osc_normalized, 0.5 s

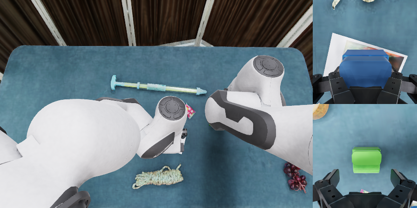R 439 -249 102, 0 0 -100, -98 20 0, 85. L 346 -41 26, -2 -2 -100, -6 100 -2, 60. Camera 168 -1 854, 36 1 -93, 5 -100 1

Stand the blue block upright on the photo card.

[0.000, 0.000, 0.000, 0.000, 0.000, 0.000, -1.00, 0.005, 0.001, 0.001, 0.000, 0.000, 0.000, 0.54]
